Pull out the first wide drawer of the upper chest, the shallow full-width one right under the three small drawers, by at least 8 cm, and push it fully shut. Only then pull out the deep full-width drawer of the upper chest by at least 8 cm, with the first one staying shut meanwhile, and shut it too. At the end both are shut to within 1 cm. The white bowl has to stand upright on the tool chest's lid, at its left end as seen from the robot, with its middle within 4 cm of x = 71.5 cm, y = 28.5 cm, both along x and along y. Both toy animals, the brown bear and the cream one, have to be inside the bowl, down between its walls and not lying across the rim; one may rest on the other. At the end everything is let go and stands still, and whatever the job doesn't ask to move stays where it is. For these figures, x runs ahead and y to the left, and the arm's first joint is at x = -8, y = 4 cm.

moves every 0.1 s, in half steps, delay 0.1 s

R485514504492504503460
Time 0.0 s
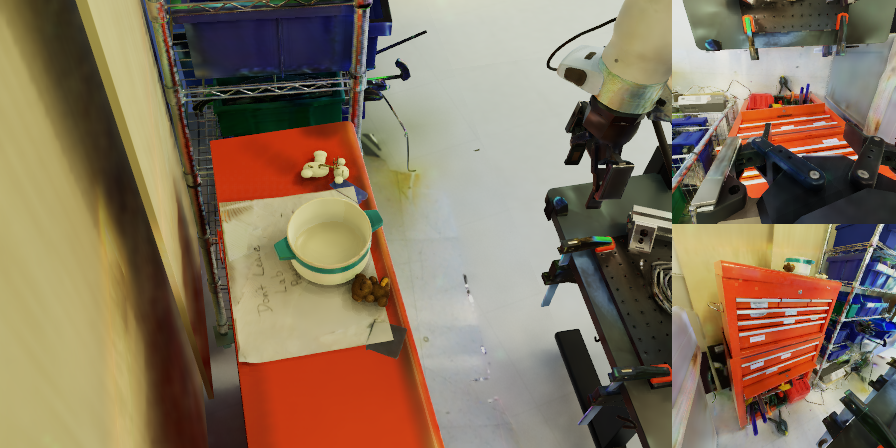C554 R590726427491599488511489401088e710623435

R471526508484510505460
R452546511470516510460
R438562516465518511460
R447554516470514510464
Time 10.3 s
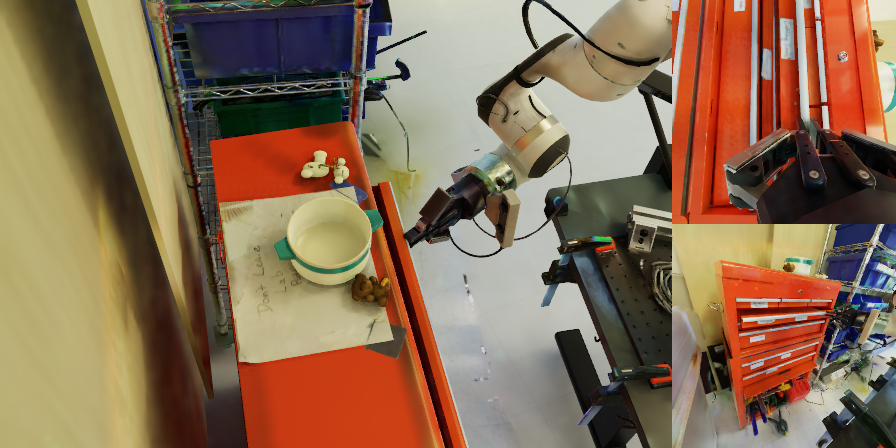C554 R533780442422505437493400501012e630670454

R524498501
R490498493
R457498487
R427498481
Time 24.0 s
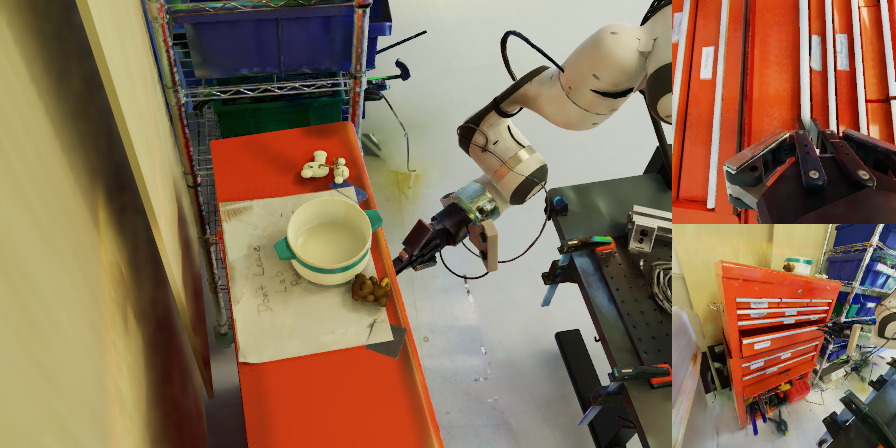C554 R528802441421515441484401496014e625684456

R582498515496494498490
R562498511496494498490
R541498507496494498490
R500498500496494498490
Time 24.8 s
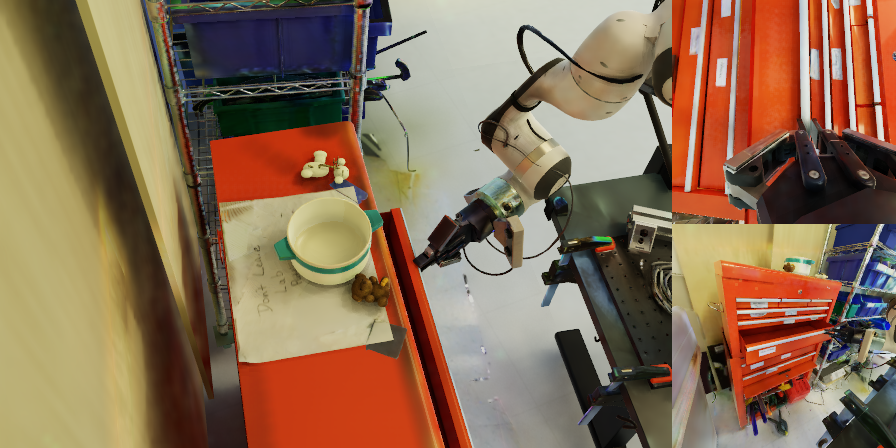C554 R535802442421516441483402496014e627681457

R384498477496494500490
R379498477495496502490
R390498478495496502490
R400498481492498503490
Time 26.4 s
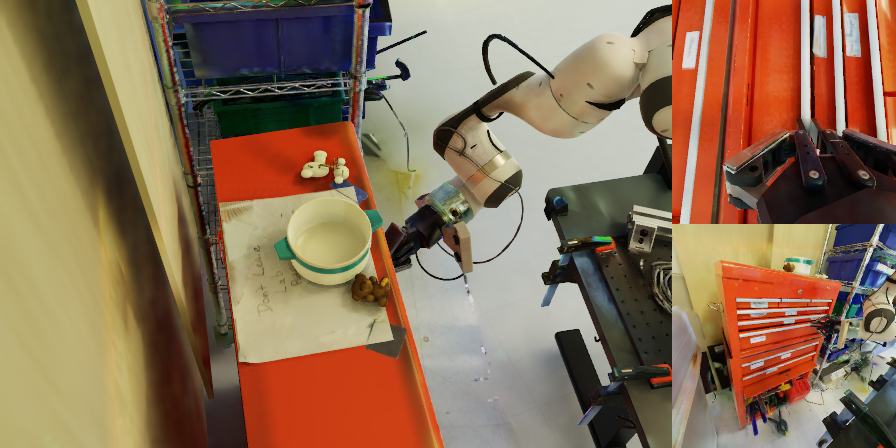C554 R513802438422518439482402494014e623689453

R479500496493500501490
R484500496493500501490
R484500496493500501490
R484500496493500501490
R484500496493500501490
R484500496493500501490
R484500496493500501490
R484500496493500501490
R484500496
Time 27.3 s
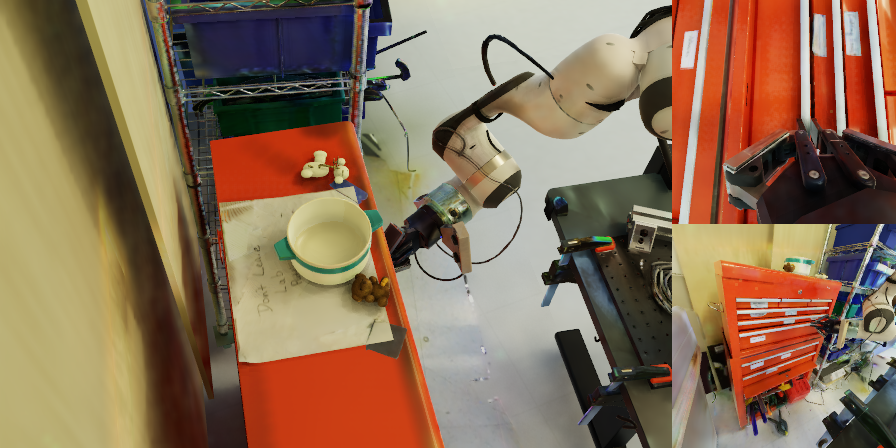C554 R512802438422517439482402496014e623690453

R487500498
R492500498
R496500500
hold
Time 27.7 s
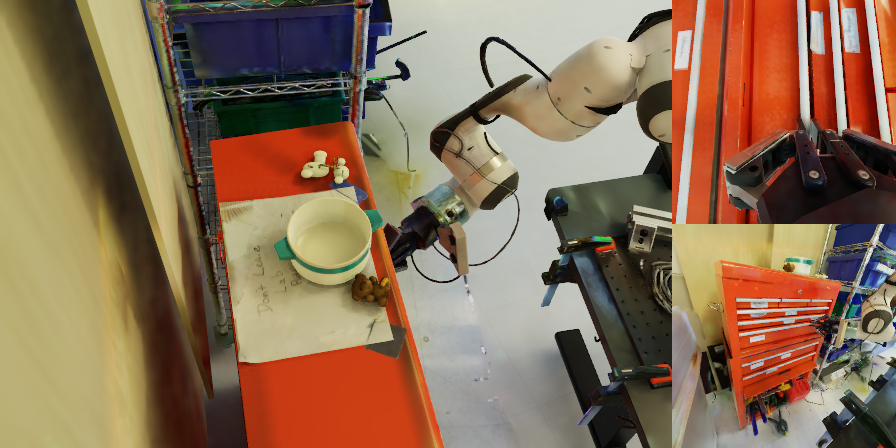C554 R511802437422515439483402498014e623691453

hold
R503500504502500501518
R507500508502500501518
R507500508502500501518
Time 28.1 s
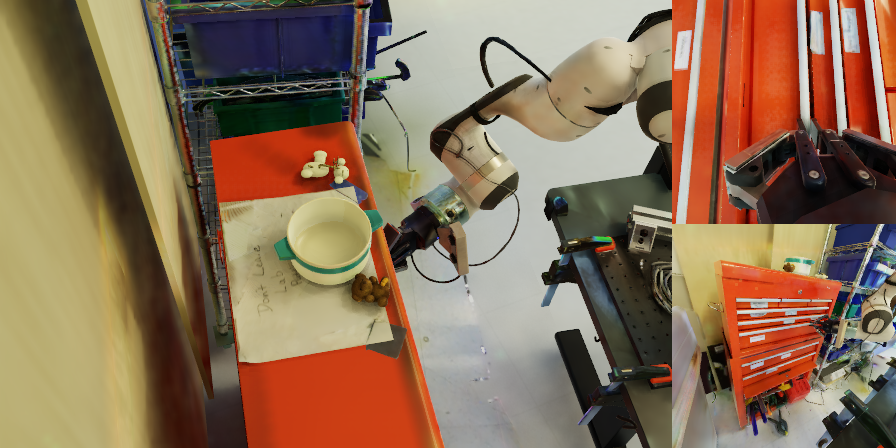C554 R511802437422514439483401498022e623692453

R512504508503498499510
R525508508
R538510510
R561510513
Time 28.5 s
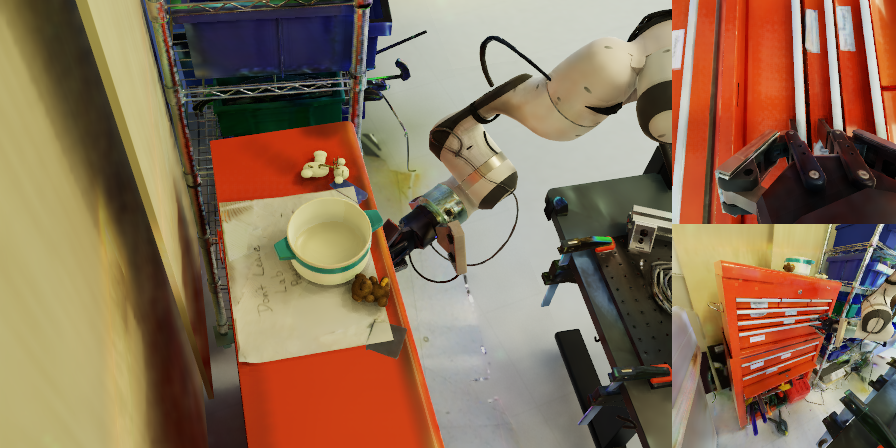C554 R510801437422514439483401499032e623691453

R584510516
R597498520510496498500
R605482522516494499500
R597442507532488498500
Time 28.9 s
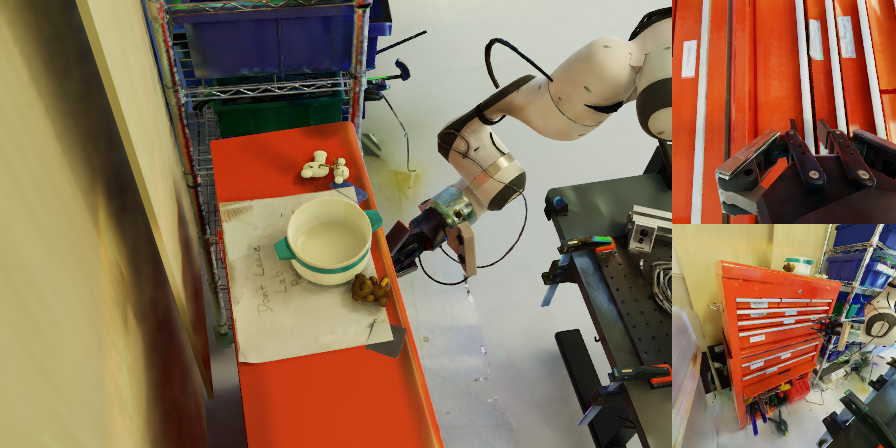C554 R517803439422514439482402500032e624688454

R589406489545480496500
R573378472553474493500
R565368461559472490500
R563366456562472489500
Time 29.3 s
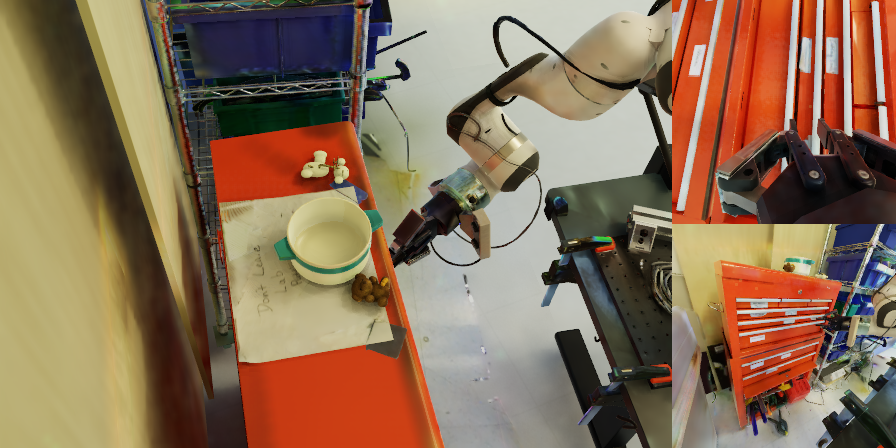C554 R521790437428524435483403483032e628674450

R567374456562472489500
R571380462560474488500
R572386469557476489500
R569388474557476489500
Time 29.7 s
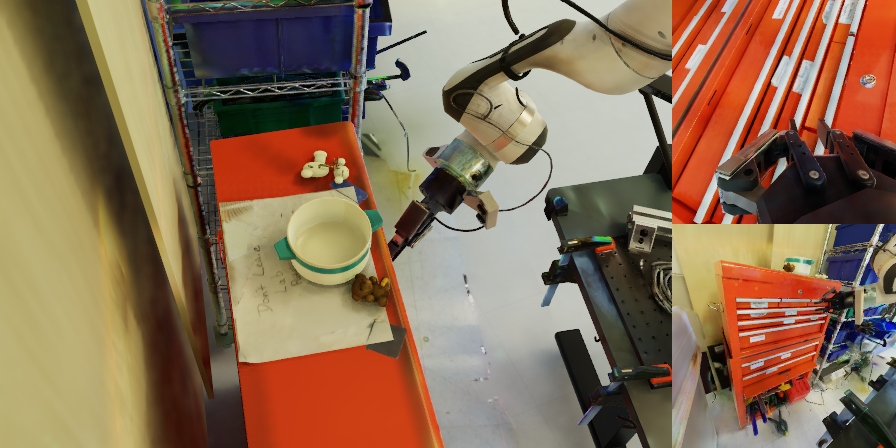C554 R522771428437543436484412456032e637654440

R567390478557476489500
R564390481556476490500
R563390482556476490500
R559390485555476492500
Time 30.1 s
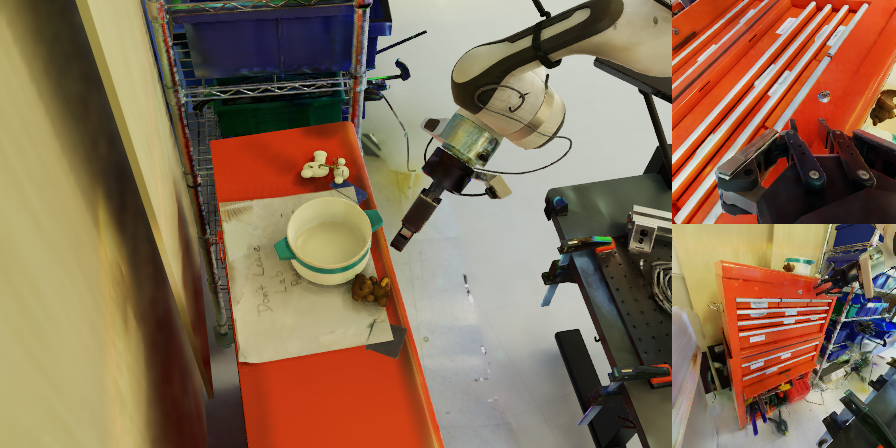C554 R524753421447561441488426434032e648642432

R558390487555476492500
R551394488557476493500
R544398489556476495500
R530406486556476495500
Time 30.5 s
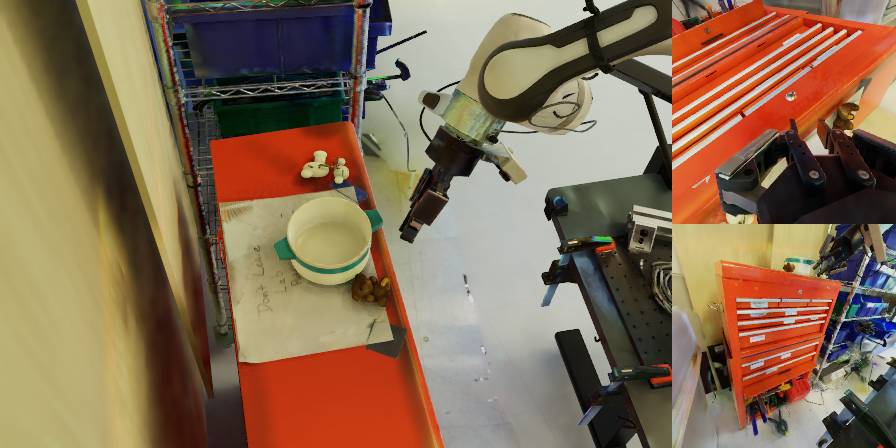C554 R527736414457577452494445417032e658634428

R517412484554476496500
R490422479554476496500
R468434475554476496500
R450456475547478495500
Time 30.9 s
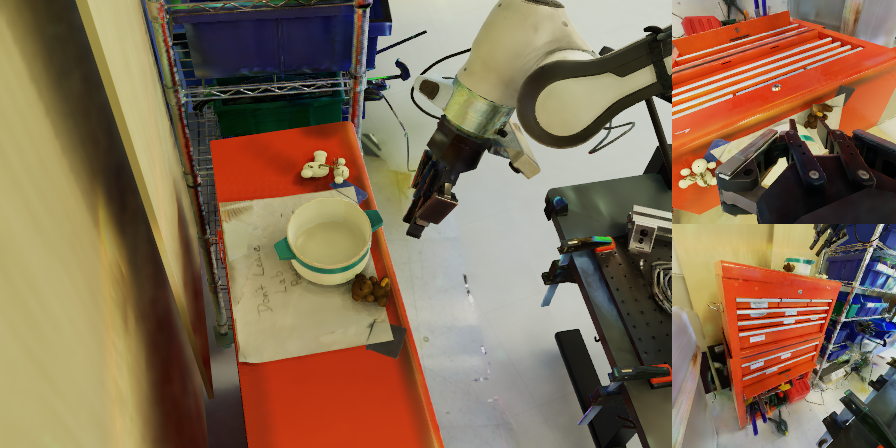C554 R526722406463587468504467406032e662632425

R435478478545480496500
R426496487540482496500
R438510502531486496500
R443512507529488497500
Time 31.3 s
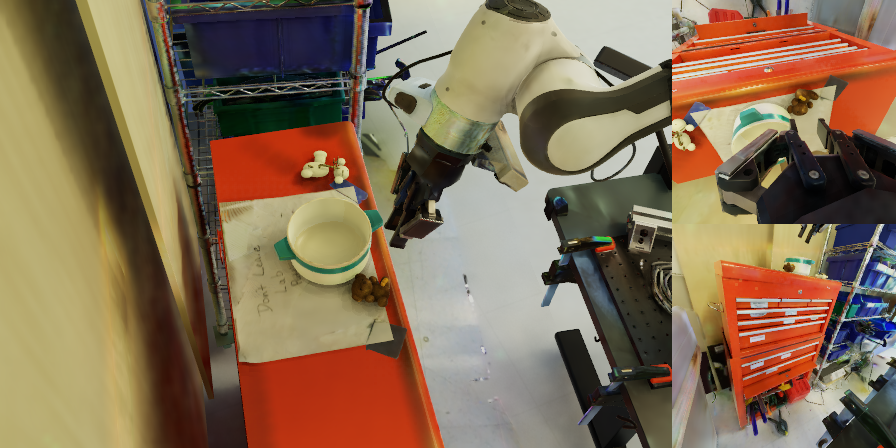C554 R518718398466592479511482402032e657636420

R451508513527488496500
R455502513527488496500
R461498511524490497500
R466498514521492497500
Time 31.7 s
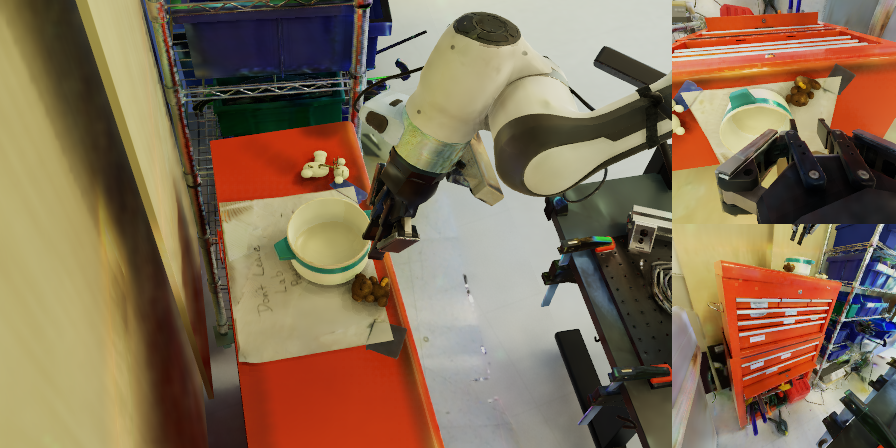C554 R511718395468594484514489402032e650641417

R473500518519492498500
R478502522519492498500
R481502524519494498500
R481500524519494498500
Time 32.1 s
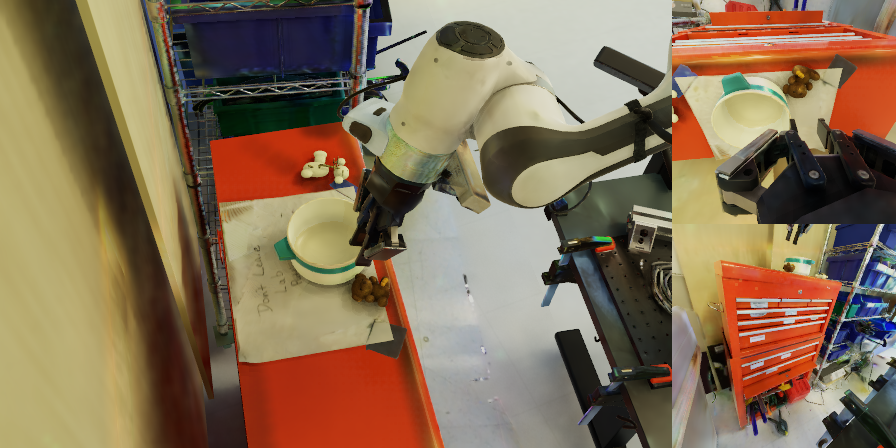C554 R507718393469594487516492402032e647645415

R482500522519494498500
R486500527517494497500
R492502529514494498500
R496502534514496498500
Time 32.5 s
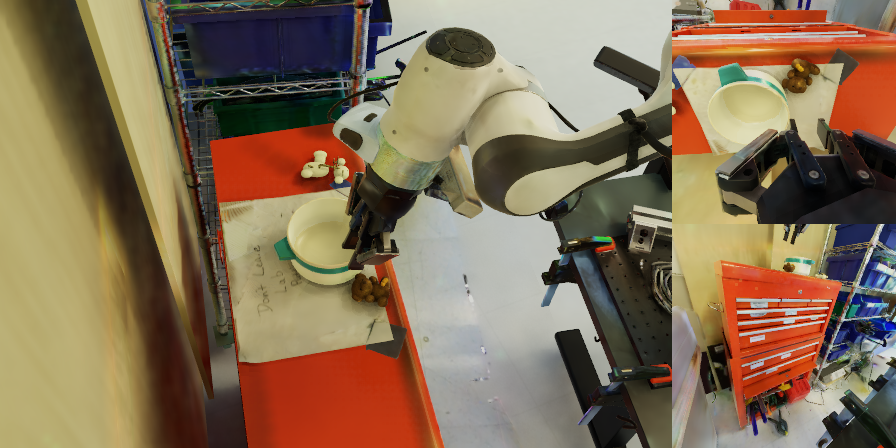C554 R505718392470595489517494402032e645647414

R498502535513496500500
R501500534512496499500
R503500535512496499500
R503500529510496498500
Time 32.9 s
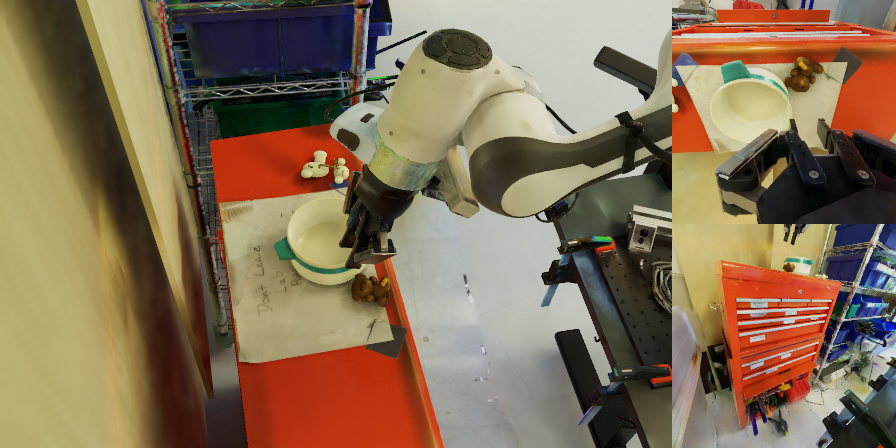C554 R505718394470595492517497402032e644648414

R503500517507496499500
R503500508
hold
hold
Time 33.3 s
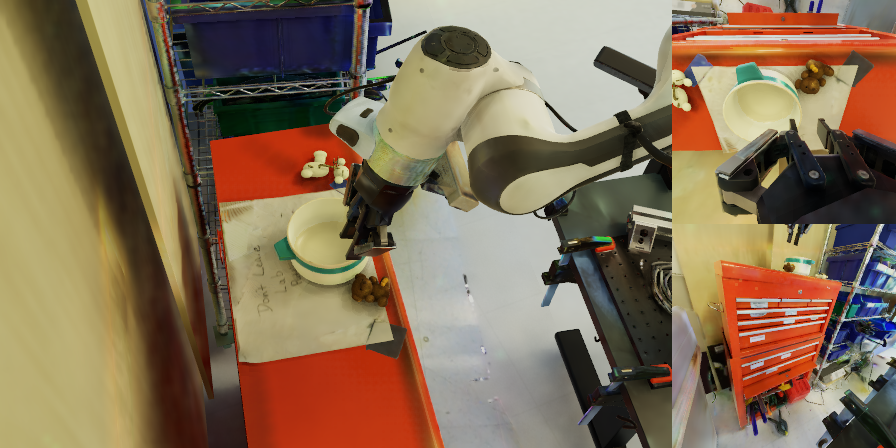C554 R505718396470595494518500402032e644648414

hold
R496514498
R492528498
R486548497500502500500
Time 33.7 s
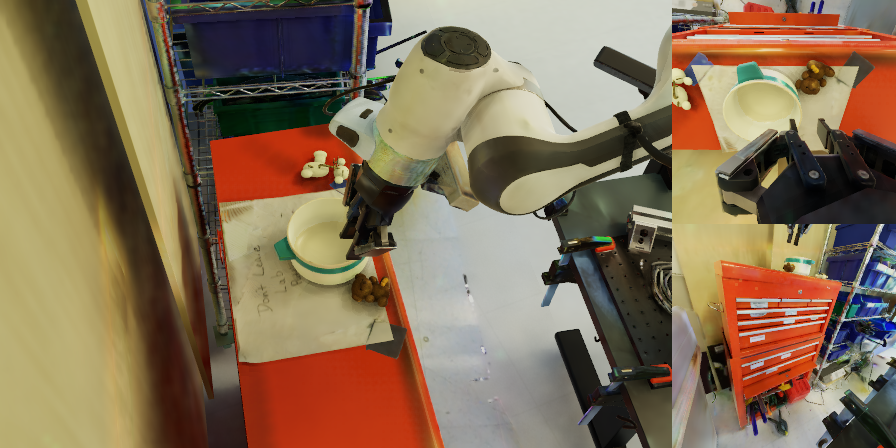C554 R505719396470595495519500402032e643648414

R481558497
R477554497
R473546495497504505500
R473536495496504504500
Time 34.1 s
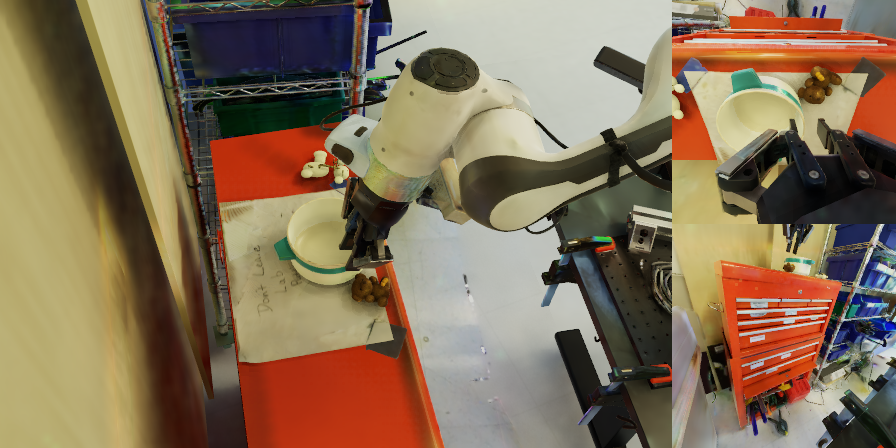C554 R504727397472596496519502402032e641651413

R474528494495504506500
R474522494493504505500
R476516495493504505500
R479514494493504505500
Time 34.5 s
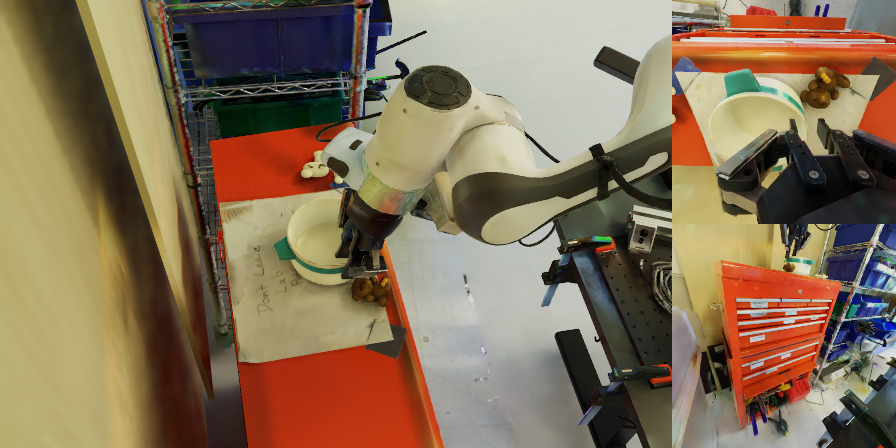C554 R503731397472596497519503402032e640653412

R477514493493504505500
R478516491493504505500
R478516491493504505500
R479512492491504504500
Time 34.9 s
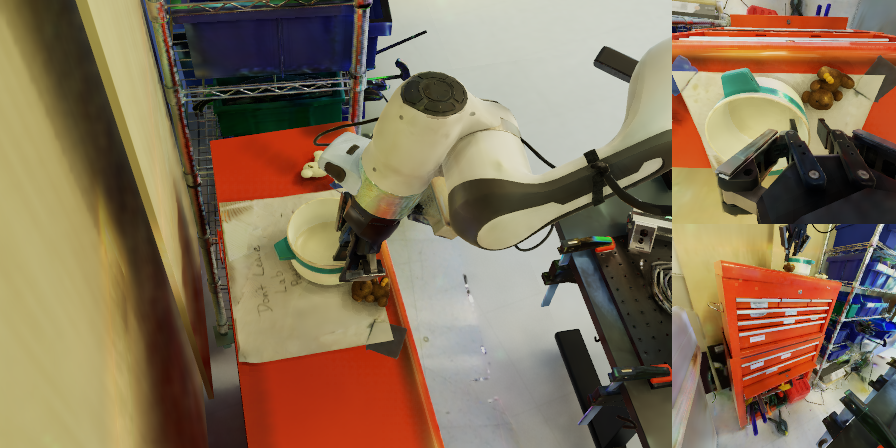C554 R502733397472596498519503402032e639654412

R481508493491504504500
R483504494490504506500
R484500492490504506500
R484500492490504506500
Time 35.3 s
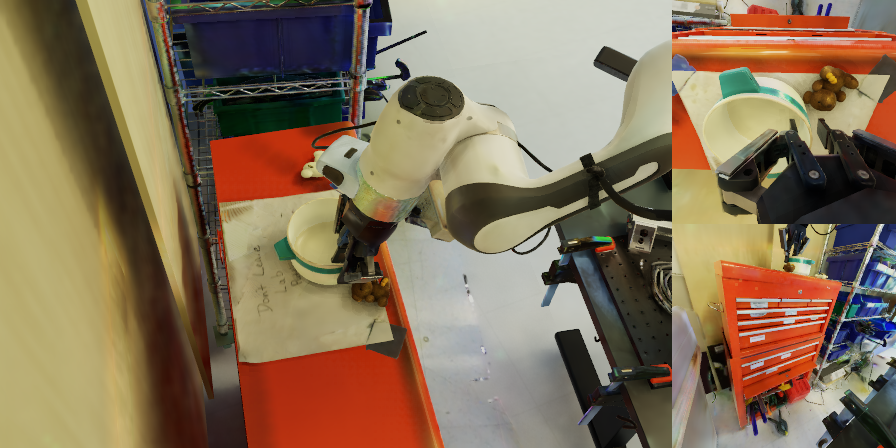C554 R502734397472596498519503402032e638655412

R487502491491504504500
R490502493492504503500
R494502495495504502500
R496502496
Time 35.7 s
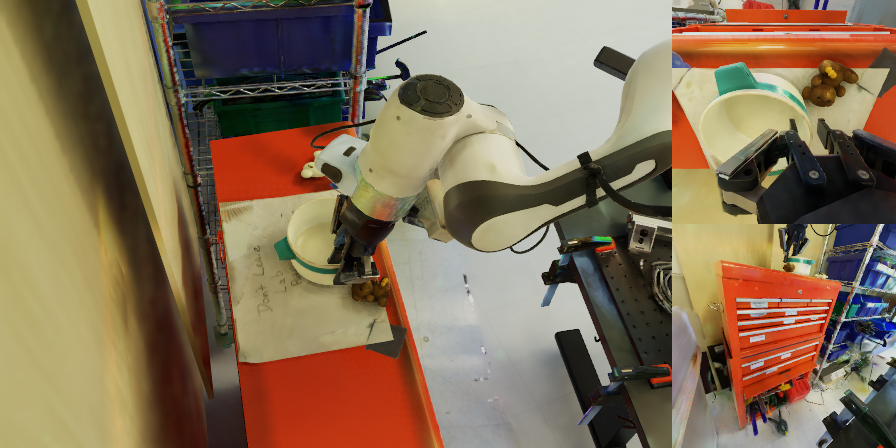C554 R500734396470595495518500402032e638655412

R497500496
hold
hold
hold
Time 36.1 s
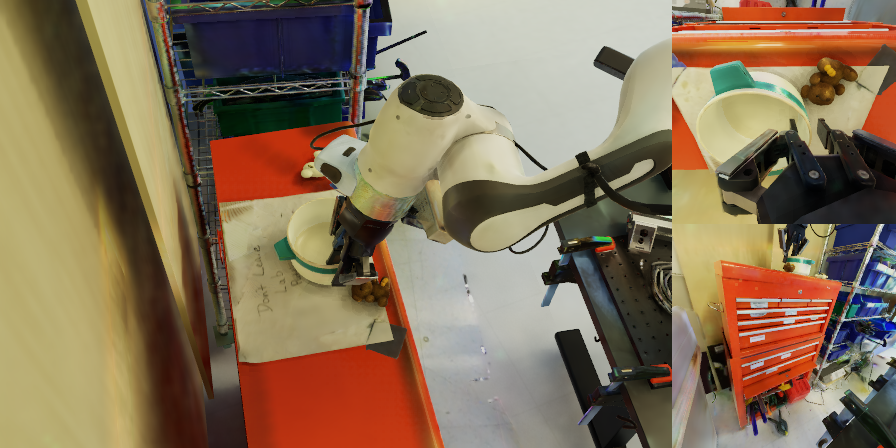C554 R500734396470595494517500402032e638655413

hold
hold
hold
R502500501500500500469
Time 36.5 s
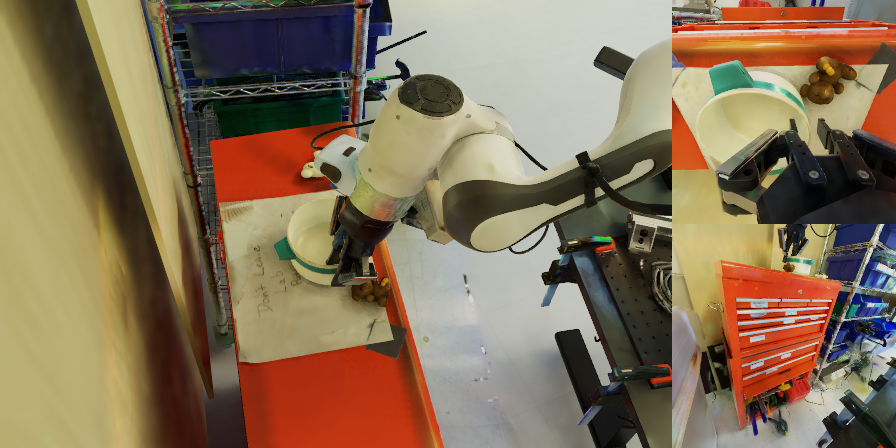C554 R500734396470595494517499401032e638655413

R502500501500500500469
R502500501500500500472
R502500501500500500481
R502500501500500500490
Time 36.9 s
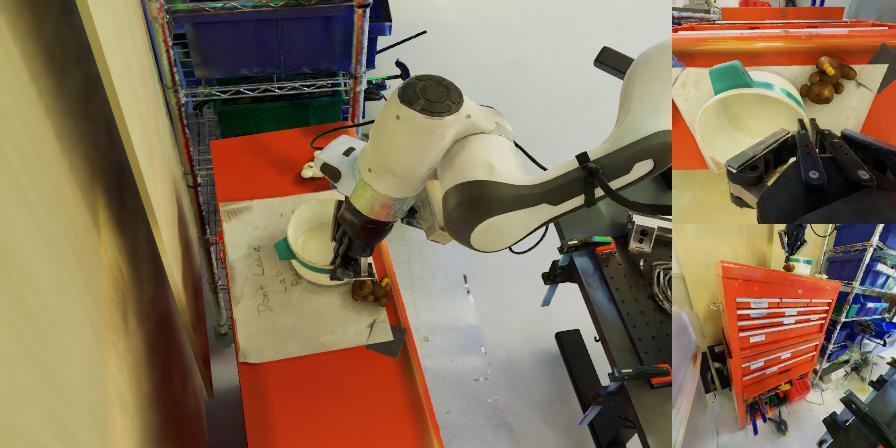C554 R500734396470595494517499401008e638655413

R502500501500500500493
R502500501500500500493
R502500501500500500493
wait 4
R498480504
R495462509
R492430512
R490402515
